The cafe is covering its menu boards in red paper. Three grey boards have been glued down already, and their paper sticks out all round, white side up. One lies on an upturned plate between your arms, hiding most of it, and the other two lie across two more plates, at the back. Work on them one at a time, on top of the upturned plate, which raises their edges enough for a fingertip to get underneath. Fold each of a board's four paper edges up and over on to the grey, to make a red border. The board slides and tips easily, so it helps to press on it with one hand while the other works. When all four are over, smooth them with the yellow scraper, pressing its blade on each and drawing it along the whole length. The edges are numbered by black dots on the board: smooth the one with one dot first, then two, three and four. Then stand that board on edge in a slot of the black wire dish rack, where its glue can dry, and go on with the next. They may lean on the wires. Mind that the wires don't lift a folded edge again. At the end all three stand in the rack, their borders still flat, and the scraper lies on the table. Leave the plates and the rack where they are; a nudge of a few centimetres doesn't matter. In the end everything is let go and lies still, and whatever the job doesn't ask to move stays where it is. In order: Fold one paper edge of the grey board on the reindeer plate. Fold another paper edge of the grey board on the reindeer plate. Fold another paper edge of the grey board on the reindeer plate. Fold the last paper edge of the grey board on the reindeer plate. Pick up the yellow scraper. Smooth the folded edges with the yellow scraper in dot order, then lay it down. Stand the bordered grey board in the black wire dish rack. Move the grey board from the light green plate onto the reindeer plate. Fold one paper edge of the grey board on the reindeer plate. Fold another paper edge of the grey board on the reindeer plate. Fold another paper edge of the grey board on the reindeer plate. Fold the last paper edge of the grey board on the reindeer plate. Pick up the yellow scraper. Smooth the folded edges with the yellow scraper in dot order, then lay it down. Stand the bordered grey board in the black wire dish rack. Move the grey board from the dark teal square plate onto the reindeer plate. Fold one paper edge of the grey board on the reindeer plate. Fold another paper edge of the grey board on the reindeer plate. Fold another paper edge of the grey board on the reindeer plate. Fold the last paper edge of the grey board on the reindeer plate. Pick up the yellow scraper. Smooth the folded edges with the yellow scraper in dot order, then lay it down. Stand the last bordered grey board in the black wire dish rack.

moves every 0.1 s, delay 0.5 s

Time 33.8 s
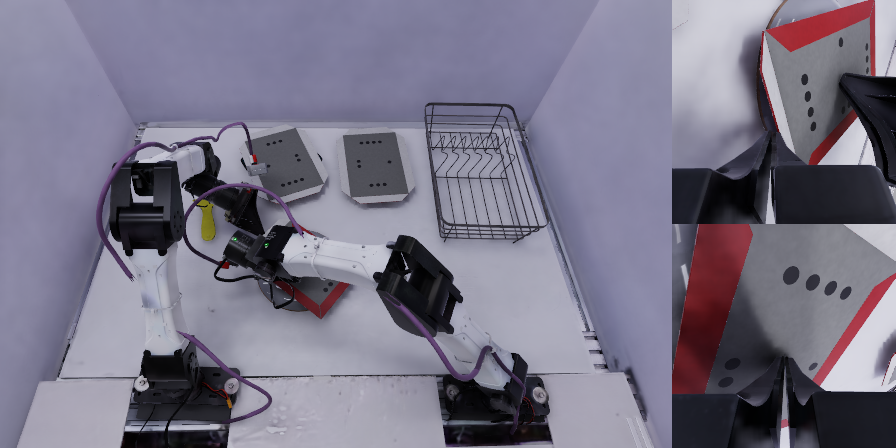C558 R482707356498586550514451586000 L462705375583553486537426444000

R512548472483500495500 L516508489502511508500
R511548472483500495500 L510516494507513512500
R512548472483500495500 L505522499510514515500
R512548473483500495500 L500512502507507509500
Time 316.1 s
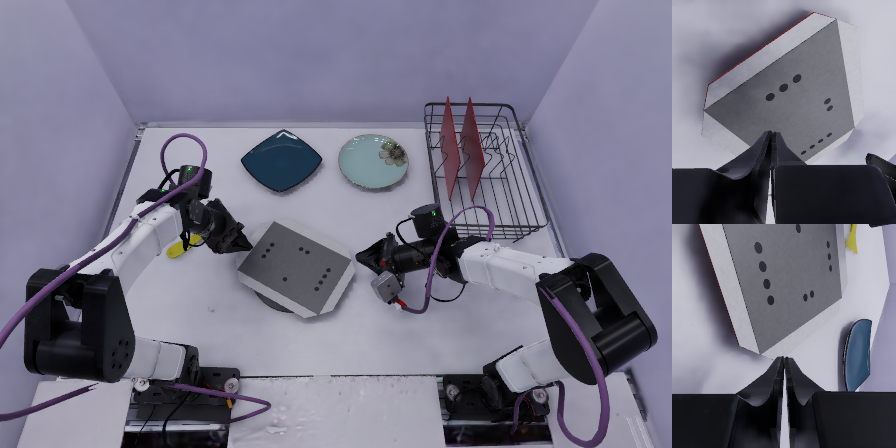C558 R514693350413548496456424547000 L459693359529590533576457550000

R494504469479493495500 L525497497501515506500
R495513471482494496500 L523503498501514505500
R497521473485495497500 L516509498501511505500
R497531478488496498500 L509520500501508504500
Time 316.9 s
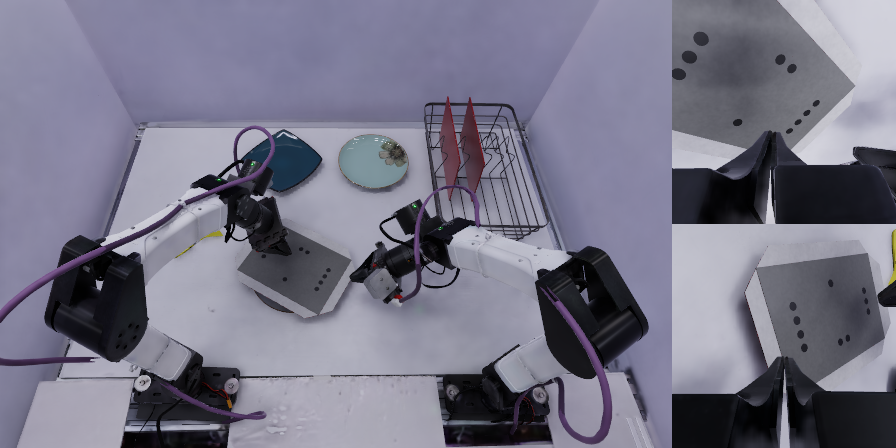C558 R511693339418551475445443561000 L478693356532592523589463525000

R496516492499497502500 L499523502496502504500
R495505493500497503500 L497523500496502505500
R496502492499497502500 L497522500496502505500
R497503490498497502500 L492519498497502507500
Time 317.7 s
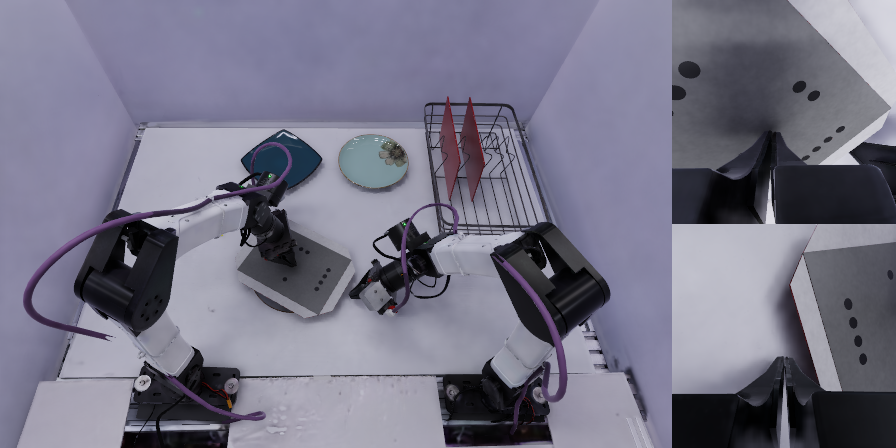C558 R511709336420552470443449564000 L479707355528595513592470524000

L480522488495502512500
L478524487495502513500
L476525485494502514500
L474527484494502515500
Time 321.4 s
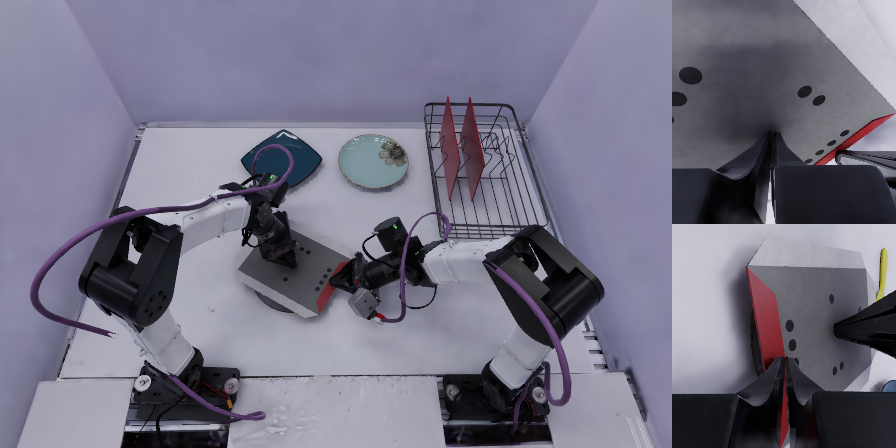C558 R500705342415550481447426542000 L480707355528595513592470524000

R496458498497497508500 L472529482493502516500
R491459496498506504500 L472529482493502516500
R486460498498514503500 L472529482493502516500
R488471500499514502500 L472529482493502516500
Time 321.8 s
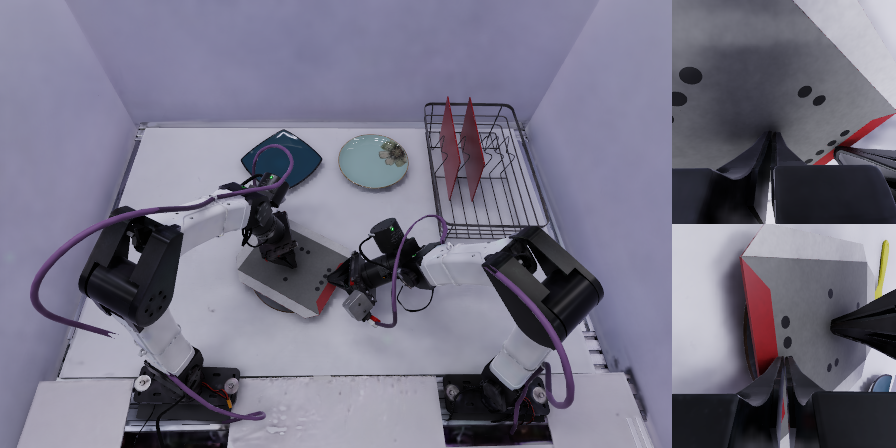C558 R500704344414549483449424541000 L480707355528595513592470524000

R493487503499512500500 L472528482493502516500
R499495511500510499500 L472528482493502516500
R500494513502507500500 L472528482493502516500
R500493512504505500500 L472529482493502516500
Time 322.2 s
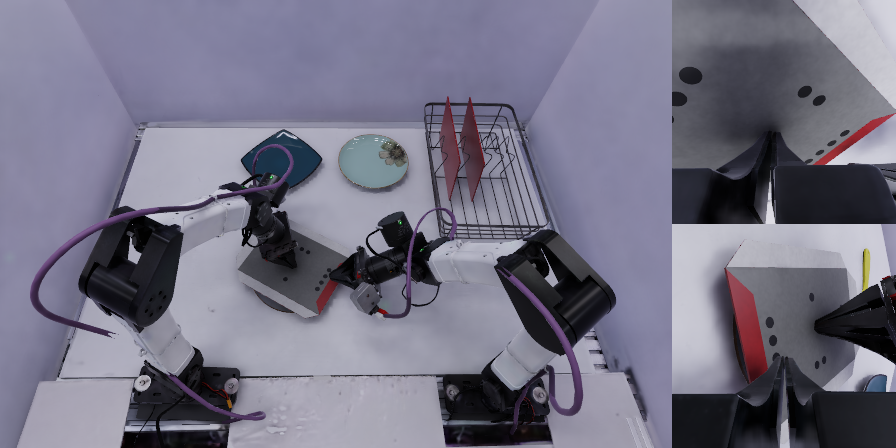C558 R499695342411543482454424546000 L480707355528595513592470524000

R499493511505504501500 L472529482493502516500
R499493509505504501500 L472528482493502516500
R499493507504502501500 L472529482493502516500
R499494504503501501500 L472528482493502516500
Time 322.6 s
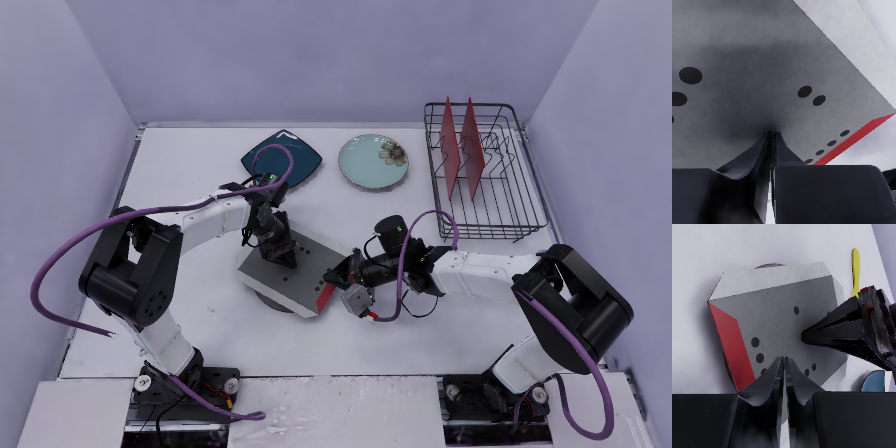C558 R497694339411543485456427552000 L480707355528595513592470524000

R500496501 L472529482493502516500
R499498500 L472529482493502516500
L472529482493502516500
L472528482493502516500
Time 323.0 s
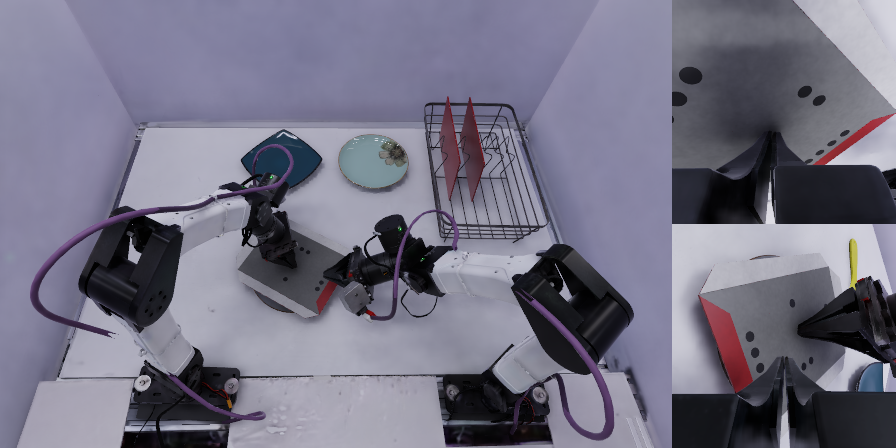C558 R497693341410543489458426552000 L480707355528595513592470524000

L472529482493502516500
R495499497498507500500 L472528482493502516500
R490499493496515499500 L472529482493502516500
R487500490493521498500 L472529482493502516500
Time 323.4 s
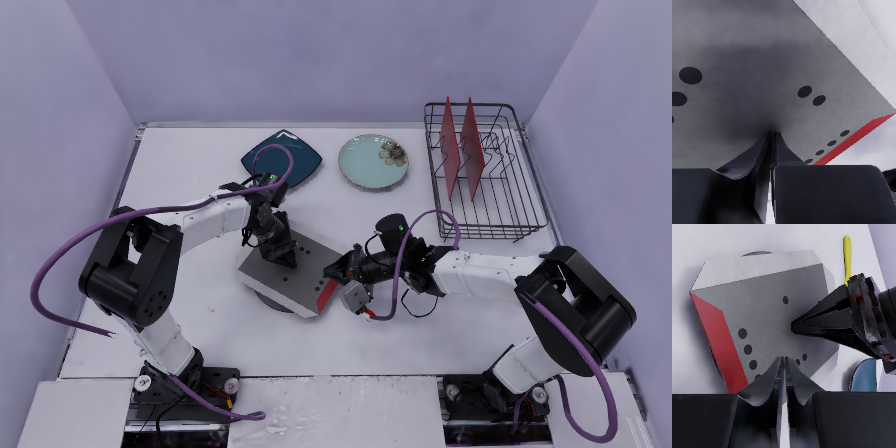C558 R497692342410543490459425551000 L480707355528595513592470524000

R485499490492525498500 L472529482493502516500
R487499497491530498500 L472529482493502516500
R489501500491532498500 L472529482493502516500
R491502500491533498500 L472529482493502516500
R492502501492533499500 L472529482493502516500
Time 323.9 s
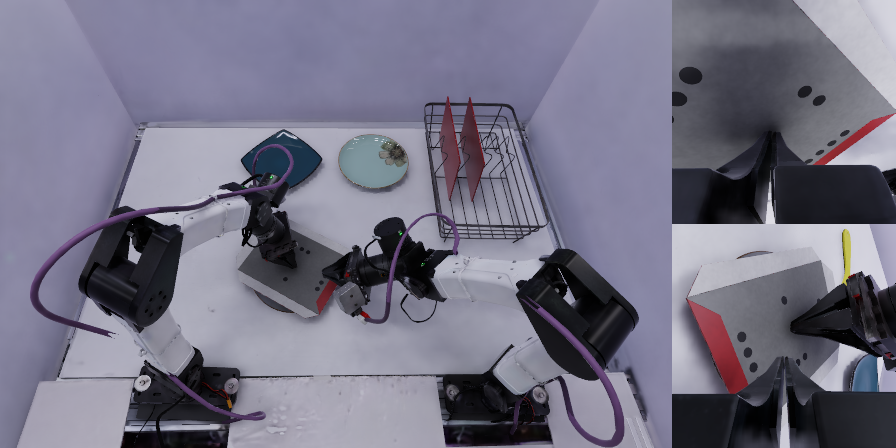C558 R496692340410544495461426554000 L480707355528595513592470524000

R491500502492534499500 L472529482493502516500
R489497503493534500500 L472528482493502516500
R487495504493534500500 L472529482493502516500
R489500503492534498500 L472529482493502516500
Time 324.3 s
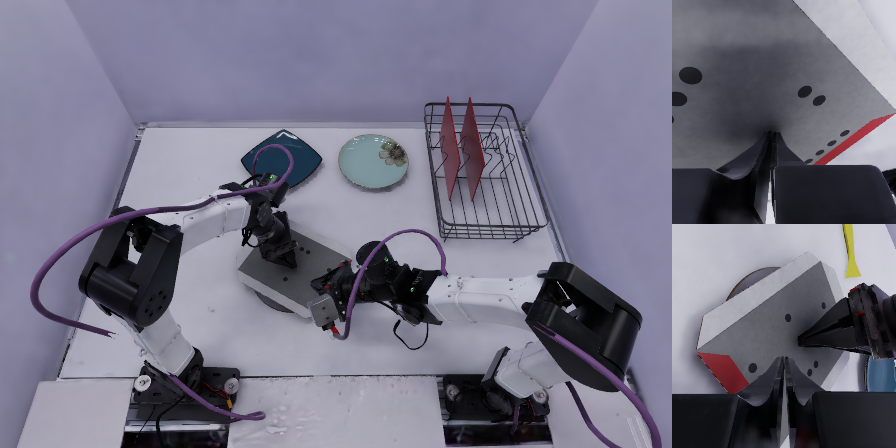C558 R490692334413548513472432568000 L480707355528595513592470524000

R492505502491534496500 L472529482493502516500
R494507500491534496500 L472529482493502516500
R495507499491534496500 L472529482493502516500
R496508497492534495500 L472528482493502516500
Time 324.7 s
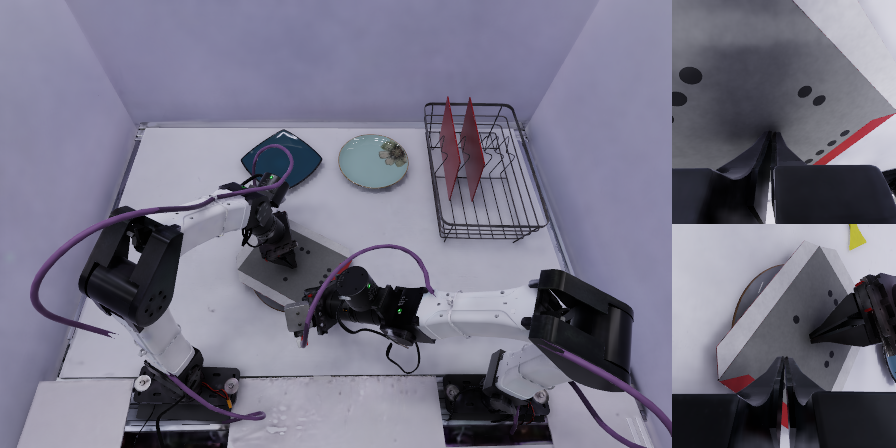C558 R486692331418550529488436576000 L480707355528595513592470524000

R497508497492533495500 L472529482493502516500
R498508496492533494500 L472529482493502516500
R500510495493533494500 L472528482493502516500
R501511494493533493500 L472529482493502516500
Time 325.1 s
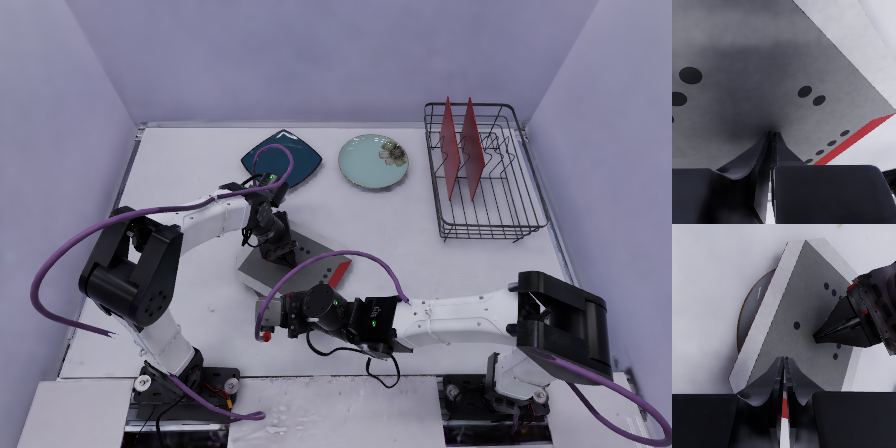C558 R480690329430554547511443582000 L480707355528595513592470524000

R505520495495527493500 L472529482493502516500
R509527497496522493500 L472529482493502516500
R514535500499516493500 L472529482493502516500
R511535502501511494500 L472529482493502516500
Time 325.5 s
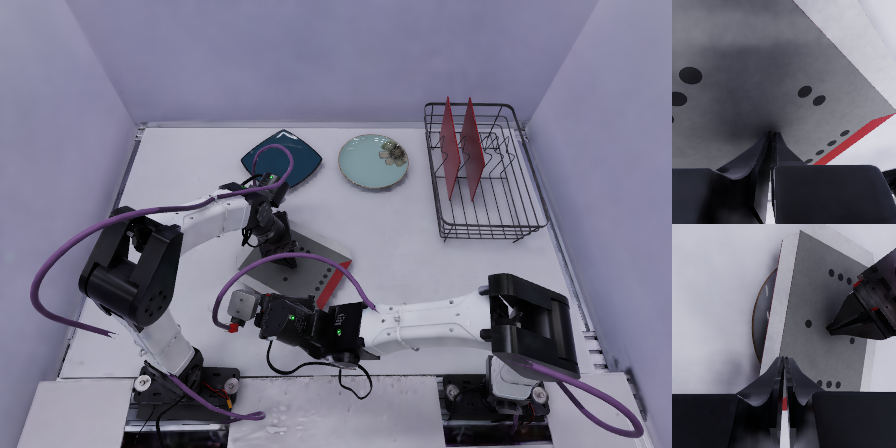C558 R475690326446560558532450581000 L480707355528595513592470524000

R506530502502507497500 L472529482493502516500
R504520502503504498500 L472529482493502516500
R504519502503503498500 L472529482493502516500
R504519503504503498500 L472529482493502516500
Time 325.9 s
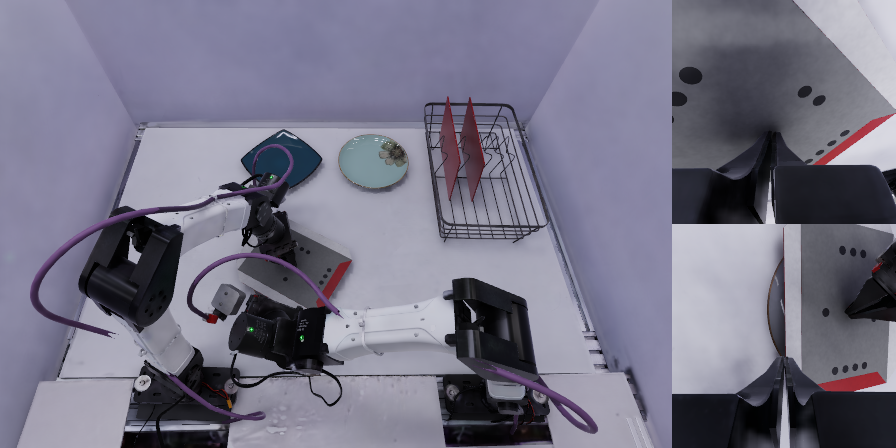C558 R473695324459566563545454577000 L480707355528595513592470524000

R504521503504503498500 L472528482493502516500
R505522503504503497500 L472529482493502516500
R504520502503503497500 L472529482493502516500
R503518502503502498500 L472529482493502516500
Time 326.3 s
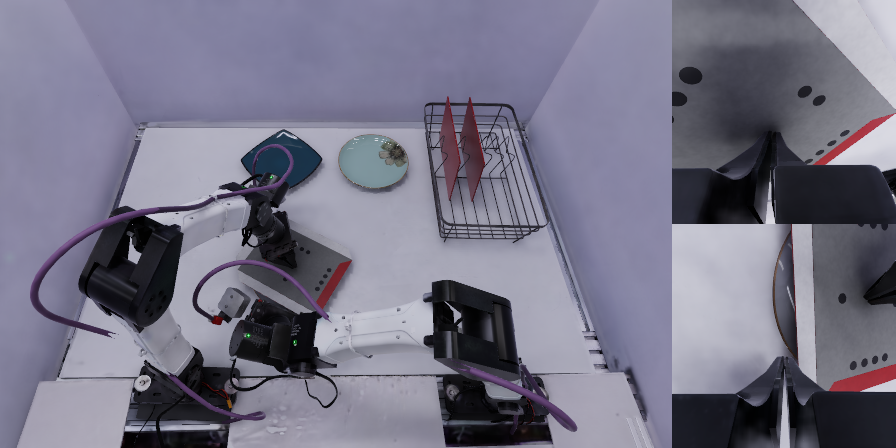C558 R475701324464568564548455575000 L480707355528595513592470524000

R504518502503502498500 L472529482493502516500
R505517502503502498500 L472529482493502516500
R505515502503502497500 L472529482493502516500
R504512502503502497500 L472529482493502516500
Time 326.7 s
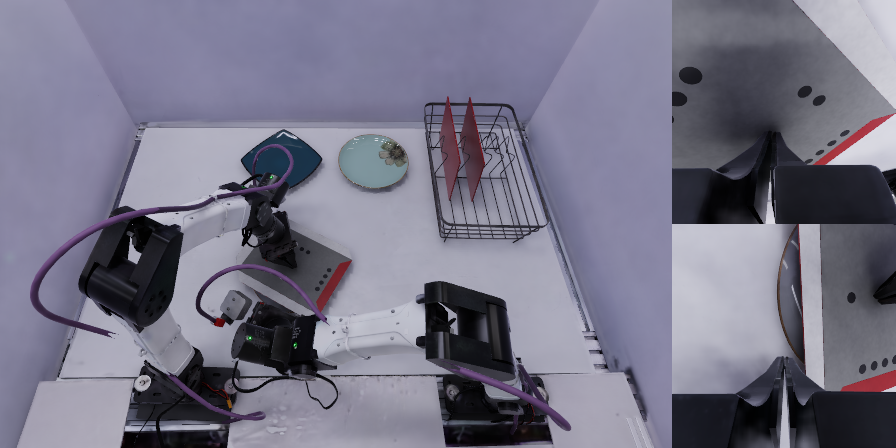C558 R475705324464568564548454575000 L480707355528595513592470524000

R504511502503502497500 L472529482493502516500
R505510502503502497500 L472529482493502516500
R505510502503502497500 L472529482493502516500
R505508501503502497500 L472529482493502516500
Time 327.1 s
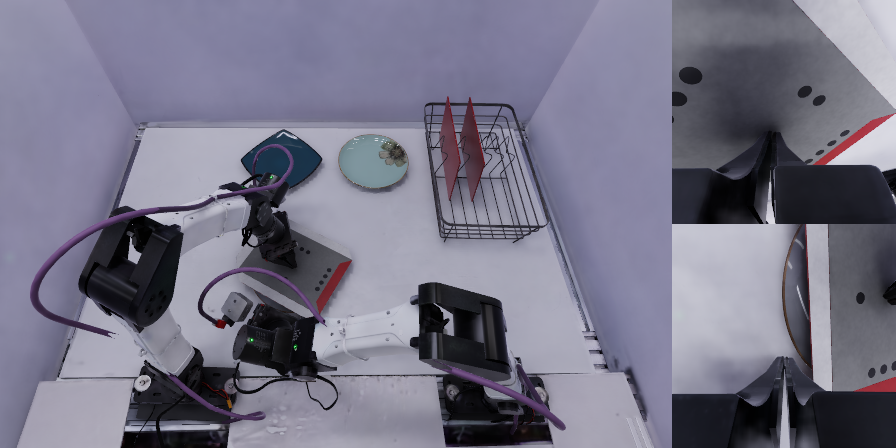C558 R475707324464567564549455575000 L480707355528595513592470524000

R504505501502502498500 L472529482493502516500
R503502501 L472528482493502516500
R502500501 L472529482493502516500
L472529482493502516500
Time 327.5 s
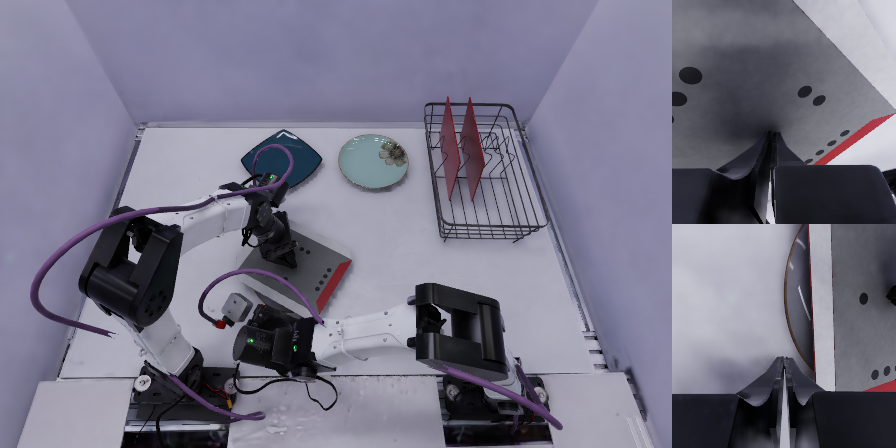C558 R475709324464567565549454574000 L480707355528595513592470524000

L472529482493502516500
L472528482493502516500
L472529482493502516500
R505500504500501498500 L472529482493502516500
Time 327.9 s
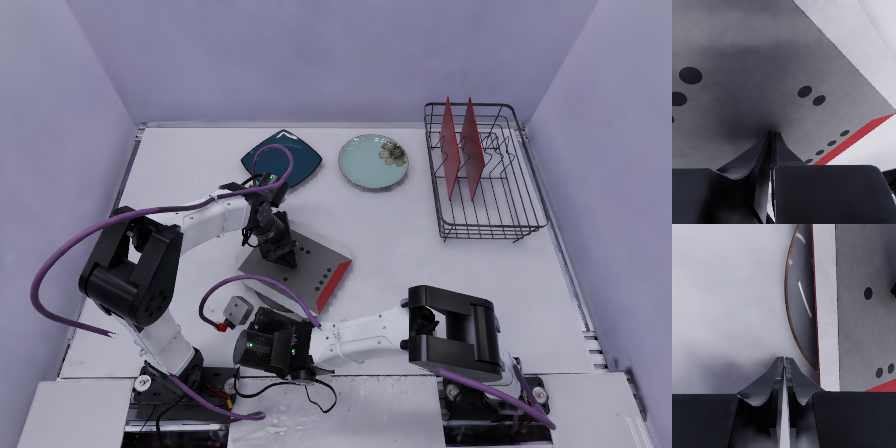C558 R475710324467566567549452572000 L480707355528595513592470524000

R510501507501502496500 L472529482493502516500
R513500511502503495500 L472529482493502516500
R515499513503504494500 L472529482493502516500
R511491515509506497500 L472529482493502516500
R506483515514507500500 L472529482493502516500
R503478514517508503500 L472528482493502516500
R499475512518508505500 L472529482493502516500
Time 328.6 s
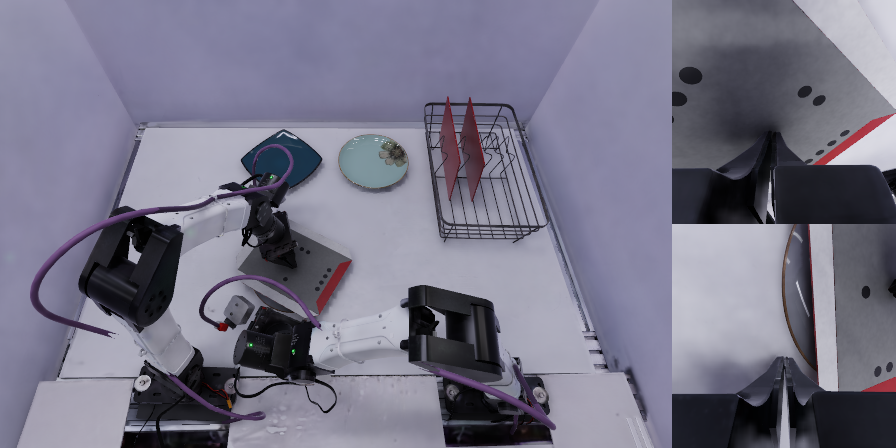C558 R476710325467566568549451572000 L480707355528595513592470524000

R501477512516507504500 L472529482493502516500
R505480515514508502500 L472529482493502516500
R510485518510508500500 L472529482493502516500
R513489519508508498500 L472529482493502516500
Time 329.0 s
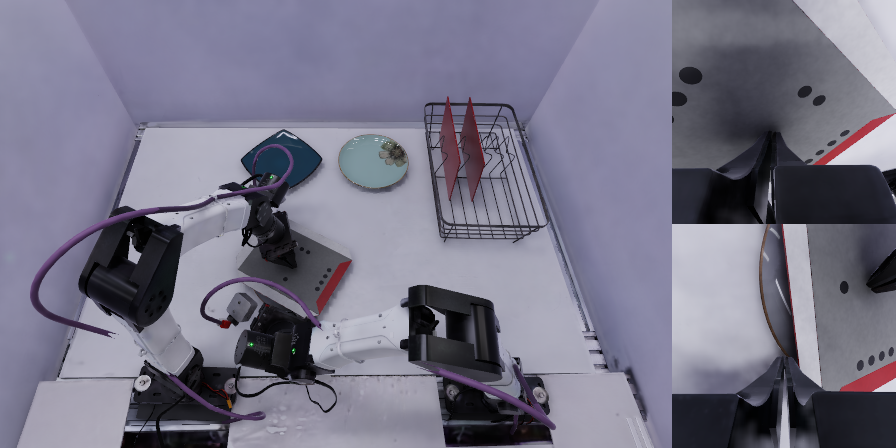C558 R478708327471561574552445566000 L480707355528595513592470524000

R515494519505507496500 L472529482493502516500
R519497521503507494500 L472529482493502516500
R521504521498505493500 L472529482493502516500
R522510519494504491500 L472529482493502516500
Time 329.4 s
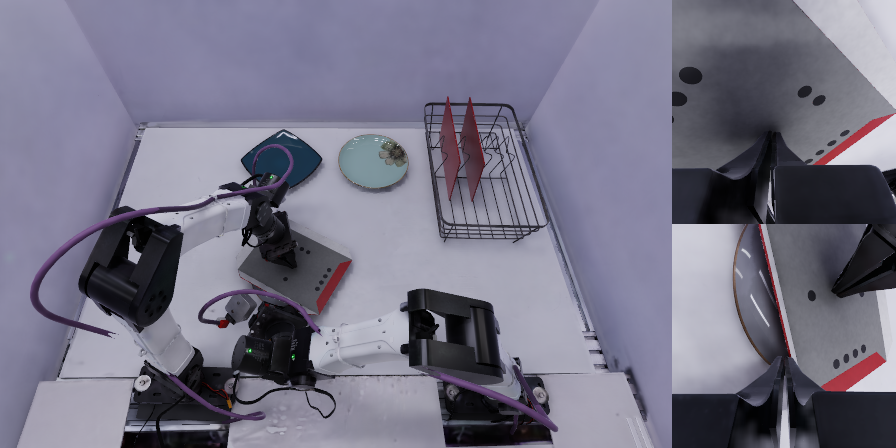C558 R478703330474550583557439554000 L480707355528595513592470524000

R520517512488501491500 L472529482493502516500
R516524504483498491500 L472529482493502516500
R509513501490498494500 L472528482493502516500
R504500500499500497500 L472529482493502516500
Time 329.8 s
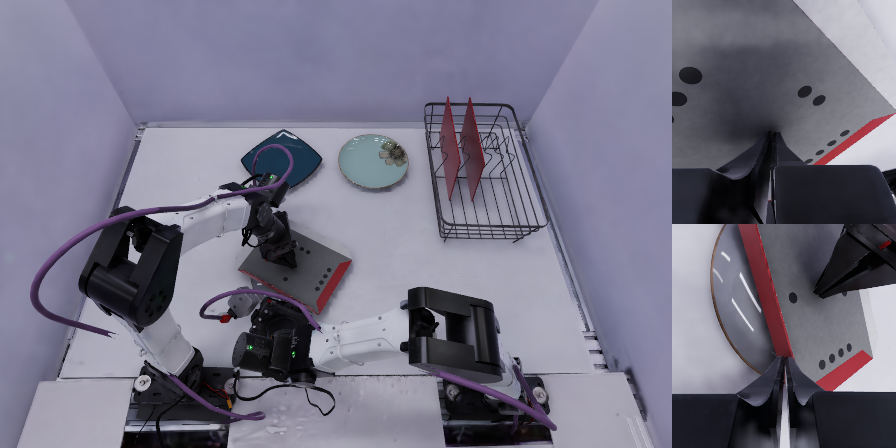C558 R481702333478548585559437550000 L480707355528595513592470524000

R502491501505502499500 L472529482493502516500
R500484501510503500500 L472529482493502516500
R504471505509503501500 L472529481493502516500
R505460506506501501500 L472529482493502516500
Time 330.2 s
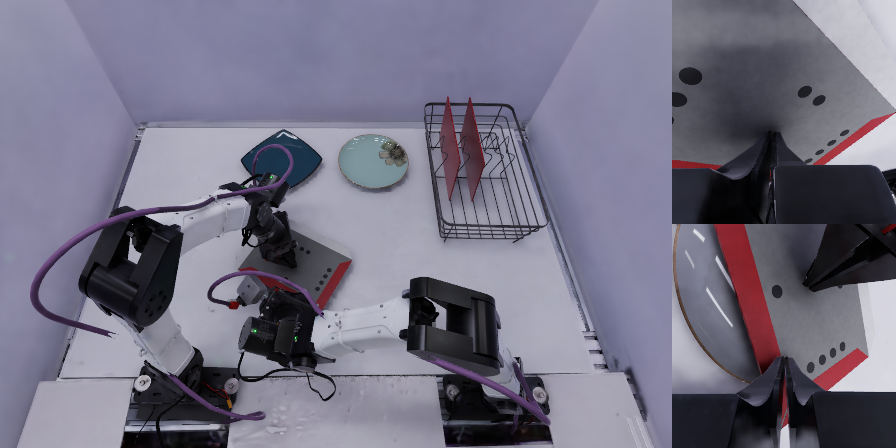C558 R484705337483553583557437552000 L480707355528595513592470524000

R508464509500500503500 L472529482493502516500
R510466511497499505500 L472529482493502516500
R510474511495498506500 L472529482493502516500
R511486510493497504500 L472529482493502516500
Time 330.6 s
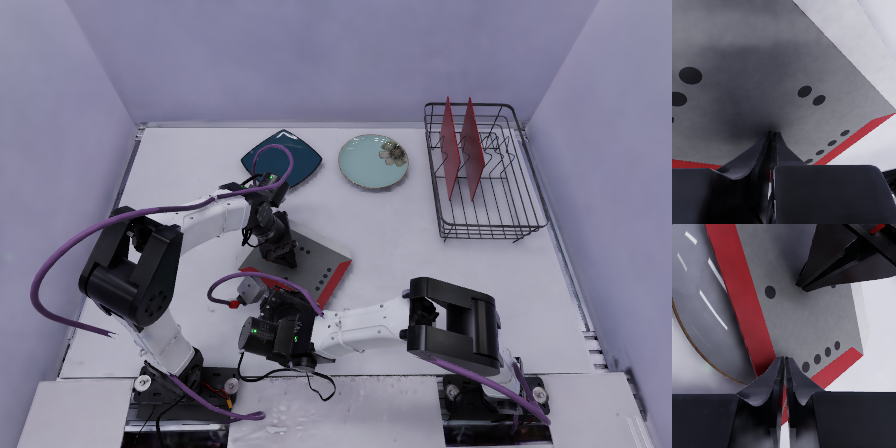C558 R485703337485549586557434548000 L480707355528595513592470524000

R508493508492496503500 L472529481493502516500
R504494507492495504500 L472529482493502516500
R503491507492495506500 L472529482493502516500
R500489506494496506500 L472529482493502516500
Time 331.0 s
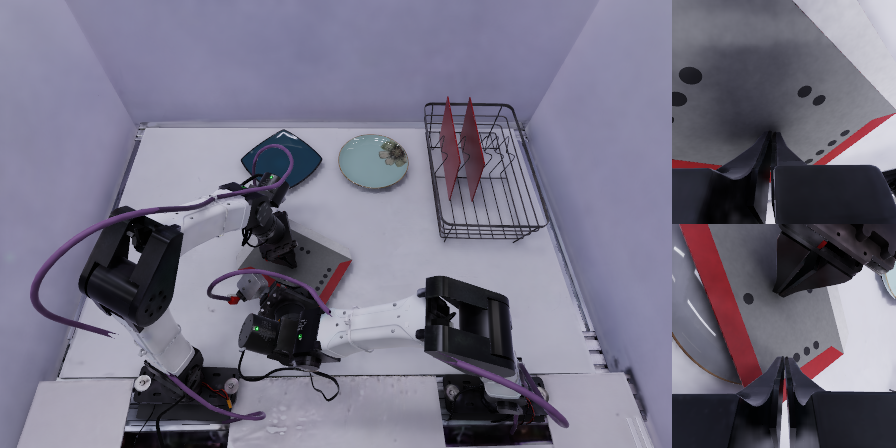C558 R487695339483548586560436547000 L480707355528595513592470524000

R497488504496496506500 L472529482493502516500
R494489502498497505500 L472529481493502516500
R495491501498497504500 L472529482493502516500
R496491501498497503500 L472529482493502516500
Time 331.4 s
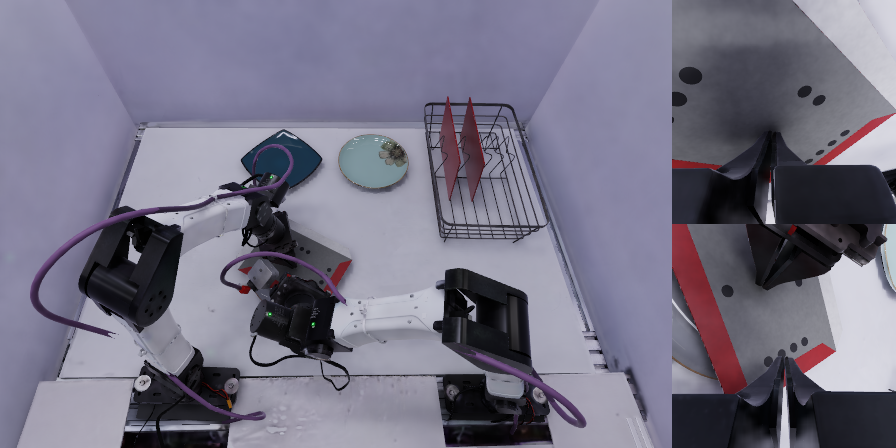C558 R490696340482552583560438551000 L480707355528595513592470524000

R496491501498497503500 L472529482493502516500
R497491502499498503500 L472528482493502516500
R498492502 L472529481493502516500
R499496502 L472529482493502516500
